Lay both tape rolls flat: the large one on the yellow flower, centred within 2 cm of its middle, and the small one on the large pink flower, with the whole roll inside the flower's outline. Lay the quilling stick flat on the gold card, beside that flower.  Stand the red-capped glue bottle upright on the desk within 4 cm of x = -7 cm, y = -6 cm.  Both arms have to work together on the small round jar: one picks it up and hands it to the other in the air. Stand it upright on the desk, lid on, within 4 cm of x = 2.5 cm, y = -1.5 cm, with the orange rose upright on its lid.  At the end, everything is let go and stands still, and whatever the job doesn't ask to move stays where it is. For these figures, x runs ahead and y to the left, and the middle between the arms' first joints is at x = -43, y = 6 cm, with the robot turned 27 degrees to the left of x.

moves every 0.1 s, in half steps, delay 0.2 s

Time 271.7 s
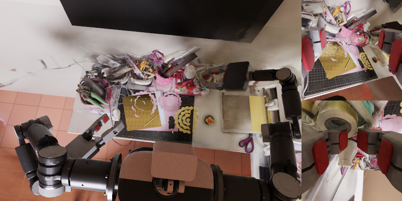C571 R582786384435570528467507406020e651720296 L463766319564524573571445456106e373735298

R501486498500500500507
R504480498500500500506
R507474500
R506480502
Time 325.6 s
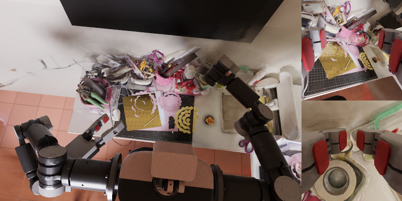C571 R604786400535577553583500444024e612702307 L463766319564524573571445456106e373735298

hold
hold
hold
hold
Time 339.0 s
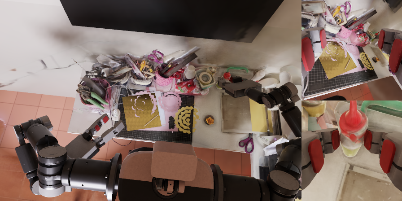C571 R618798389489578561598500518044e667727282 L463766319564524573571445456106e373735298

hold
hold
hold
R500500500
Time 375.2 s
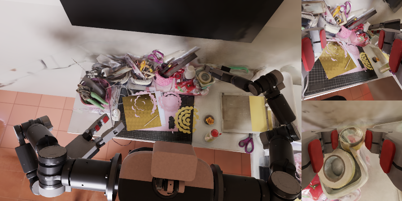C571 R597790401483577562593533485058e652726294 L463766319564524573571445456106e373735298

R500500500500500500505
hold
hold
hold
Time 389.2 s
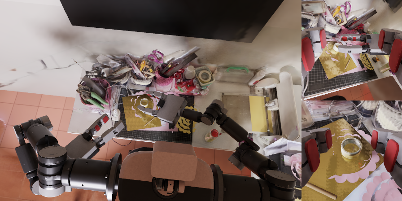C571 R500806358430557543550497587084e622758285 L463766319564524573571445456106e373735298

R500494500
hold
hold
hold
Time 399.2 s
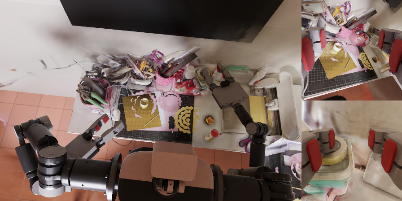C571 R594783398471531591595497531060e627774250 L463766319564524573571445456106e373735298

R493500500500500500492
R490502501500500500488
R490500501
R492500502499500502506
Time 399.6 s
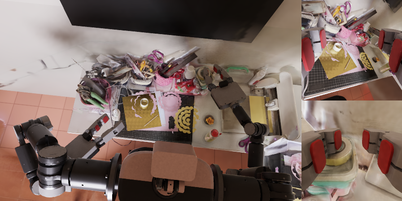C571 R592784398471531591595497531040e625774250 L463766319564524573571445456106e373735298

R494500501
R496500502e481502500
R496500502e480500502
R495498504
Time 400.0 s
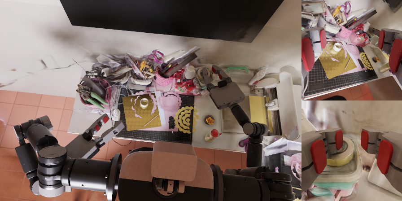C571 R591784398471531590595498531049e623774251 L463766319564524573571445456106e373735298

R497500505
R498500503
R498500503
R498500503
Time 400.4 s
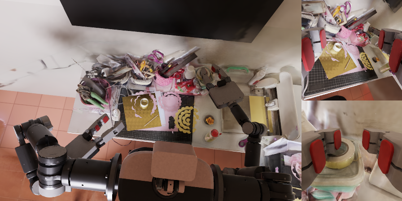C571 R590783399471531590595498531047e621774251 L463766319564524573571445456106e373735298

R498500503
R497500505e483500504
R497500505e482500503
hold
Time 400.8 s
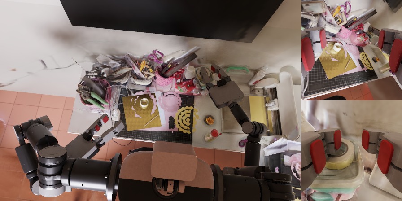C571 R590783400471531590595498531042e621774252 L463766319564524573571445456106e373735298

R499498502
R498500503
R497500505
R498500503
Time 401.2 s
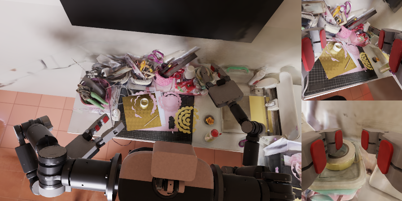C571 R590783401471531590595498531048e619774253 L463766319564524573571445456106e373735298

hold
hold
hold
hold
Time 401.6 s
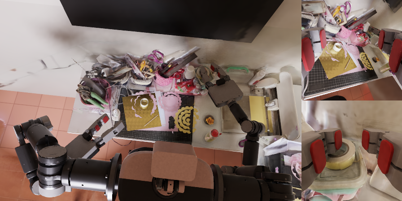C571 R589783401471531590595498531047e619774253 L463766319564524573571445456106e373735298

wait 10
R503498492
R504498486
R506492487
R504484490
R499478490501500498508
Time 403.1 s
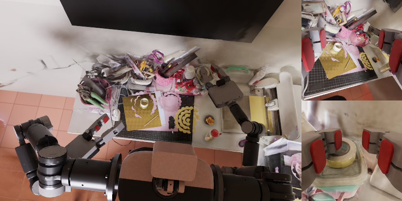C571 R590783399471531590595498532046e618774252 L463766319564524573571445456106e373735298

R497478486501500498508
R492480483500500500518
R487482483500500500522e468500494
R492488490500500500506e470500495
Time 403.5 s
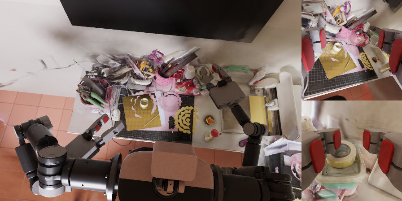C571 R589778396471531590595497532065e617774251 L463766319564524573571445456106e373735298

R498496496501500503514
R498498496502500501517
R498500496500500500505
R498502496
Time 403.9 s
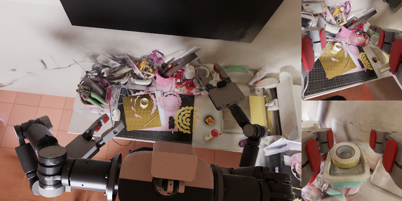C571 R588777395470531590595498532084e613774250 L463766319564524573571445456106e373735298

R498498496
R498500496e485500498
R498500496e485498498
R498498496
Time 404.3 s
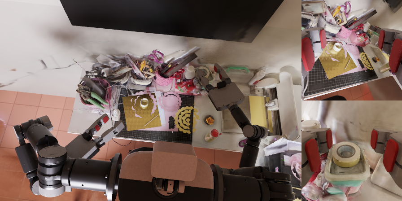C571 R587777394470531590595498532082e612774250 L463766319564524573571445456106e373735298

R496498495
R495500497
R497500498
hold
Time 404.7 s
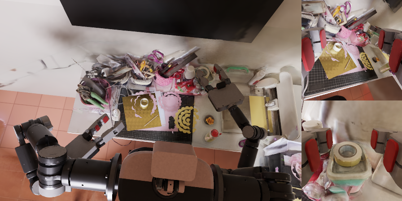C571 R587777393470531590595498532084e611774249 L463766319564524573571445456106e373735298

hold
hold
hold
hold
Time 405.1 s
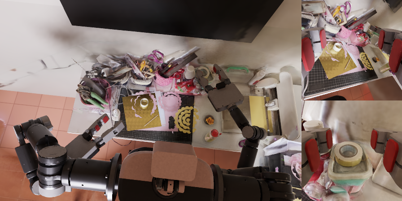C571 R587777393471531590595498532082e610774249 L463766319564524573571445456106e373735298

hold
hold
hold
hold
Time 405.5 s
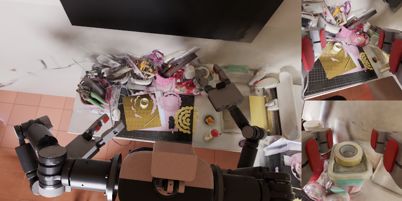C571 R587777393471531590595498532084e610774249 L463766319564524573571445456106e373735298

hold
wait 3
R499502502502494501500
R499502502503486502500
R501508503506484502500
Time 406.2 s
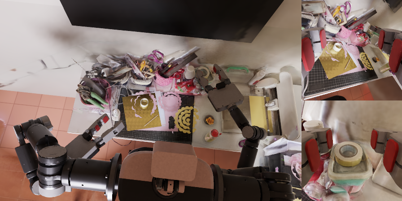C571 R586776393468530590594499534083e613774249 L463766319564524573571445456106e373735298

R501508503506484502500
R499512502504484500500
R499510502504486500500
R499508502503490502500
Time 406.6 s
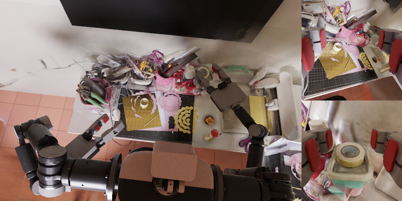C571 R586777393457526587589497545083e624774249 L463766319564524573571445456106e373735298

R501508503503492502500
R501508503502492501500
R499506502502492501500
R499504502502492501500
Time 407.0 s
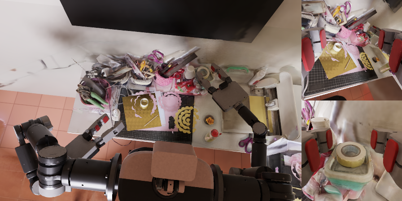C571 R585779394451523584586497551083e630773251 L463766319564524573571445456106e373735298

R499504502
R501502503502496501500
R499504502
R500506500502496501500
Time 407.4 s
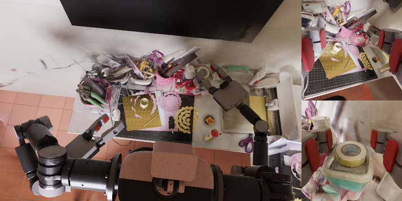C571 R585780394447522582584497555083e632772253 L463766319564524573571445456106e373735298

R499504502502494501500
R501504503
R502502501502498501500
R500502500
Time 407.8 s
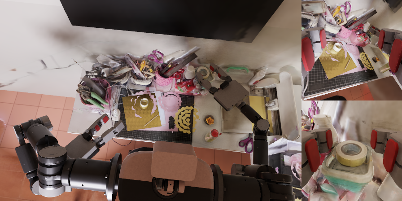C571 R585781394445521581582497557083e632772254 L463766319564524573571445456106e373735298

R499504502
R499504502
R499502502
hold
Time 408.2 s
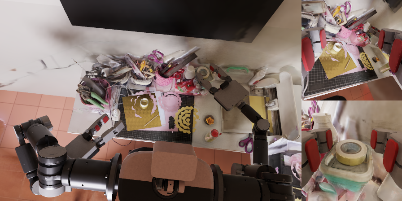C571 R585782394444520580582497558083e632772254 L463766319564524573571445456106e373735298

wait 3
R499504502
R499504502
R499504502501498498500
R496504502
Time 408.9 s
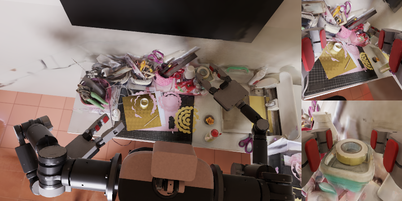C571 R584782395444520580581497558083e632772254 L463766319564524573571445456106e373735298

R499504502
R499504502
R499504502
R499504502
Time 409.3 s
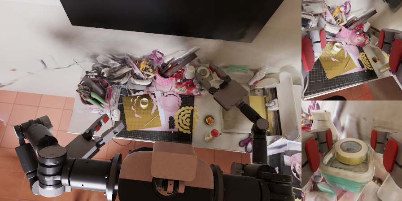C571 R584783395443520580581496559083e631771255 L463766319564524573571445456106e373735298

R499504502
hold
R500502500
R500504500
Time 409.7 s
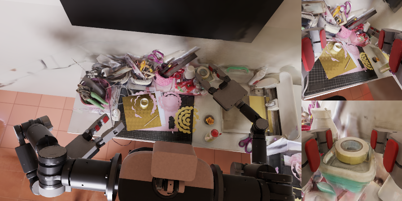C571 R584784395443520580581496559083e631771255 L463766319564524573571445456106e373735298

R500506500
R500504500
hold
hold
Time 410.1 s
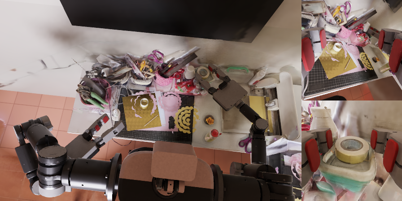C571 R584784395443520580581496559083e631771255 L463766319564524573571445456106e373735298

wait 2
R499502502500500500496
R499504502
R501504503
R501504503
hold
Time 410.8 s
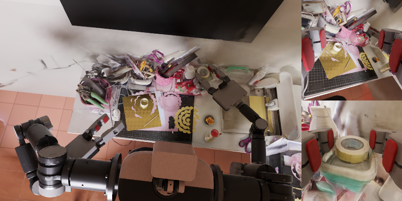C571 R584785396443520580581496559078e630771255 L463766319564524573571445456106e373735298

hold
hold
hold
hold
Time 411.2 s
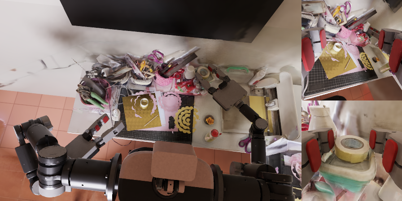C571 R584785396443520580581496559077e630771256 L463766319564524573571445456106e373735298

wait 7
R500500500500500500496
hold
R500500500500500500506
hold
R500500500500500500505
hold
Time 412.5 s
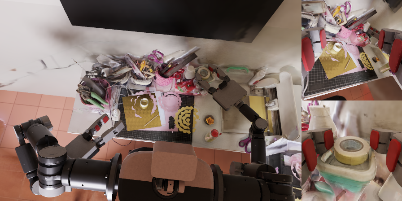C571 R584785396443520580581496559073e630771256 L463766319564524573571445456106e373735298

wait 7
R500498500
R500496500
R500494500
R500494500
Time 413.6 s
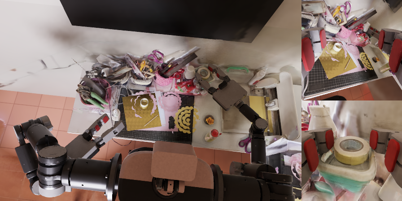C571 R584785396443520580581496559072e630771256 L463766319564524573571445456106e373735298

R500496500
R500496500
hold
hold
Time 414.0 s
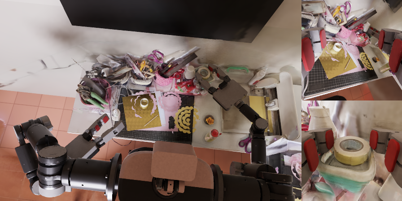C571 R584784396443520580581496558072e631771256 L463766319564524573571445456106e373735298

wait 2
R500496500
R500496500
R500494500
R500494500
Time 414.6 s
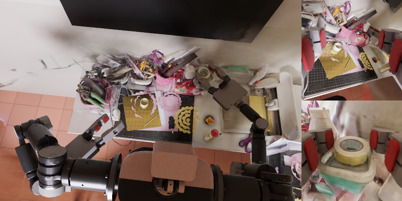C571 R584784396443520580581496558072e631771256 L463766319564524573571445456106e373735298

R500494500
R500494500
R500496500
hold
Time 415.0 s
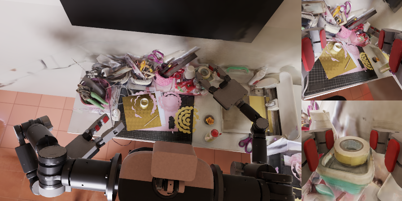C571 R584783396443520580581496558072e631771256 L463766319564524573571445456106e373735298

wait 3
R500498500
R500496500
R500496500
R500496500
R498496499
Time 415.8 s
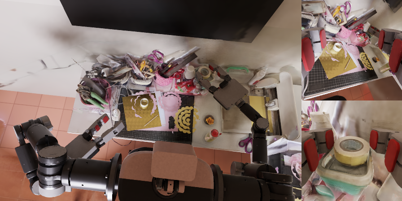C571 R584782396444520580581496558072e632771256 L463766319564524573571445456106e373735298

hold
hold
hold
hold
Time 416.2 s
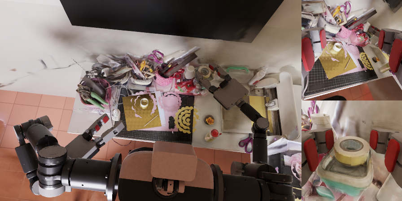C571 R584781396443520580581496558072e632771256 L463766319564524573571445456106e373735298

R500494500498500499500
R502486501
R503480499497500498500
R501480498495500497500
R503478499496500495500
R503476499495500497500
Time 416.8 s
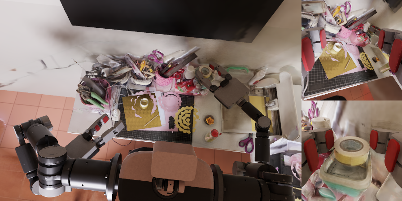C571 R584778396444523579581497558072e635770257 L463766319564524573571445456106e373735298

R503474499495500497500
R503476499495500497500
R503478499496500495500
R503478499496500495500
